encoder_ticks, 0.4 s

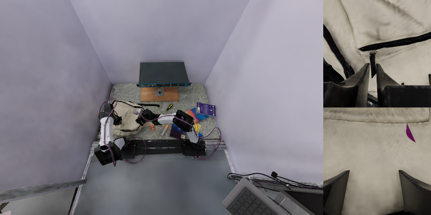R joints 63 120 71 20 -8 -4, 230 197 67, 27 84 -47, 95 -31 0, 70. L joints 17 57 48 -64 -6 -47, 174 349 126, 25 18 -95, 89 -44 15, 10. Camera -180 12 975, 51 -3 -86, -2 -100 3
2766,3409,2852,2278,1962,2000,70,2246,2698,2590,1325,1983,1514,10

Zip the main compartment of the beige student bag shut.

2739,3380,2814,2257,1952,1994,70,2185,2705,2595,1322,2003,1433,0
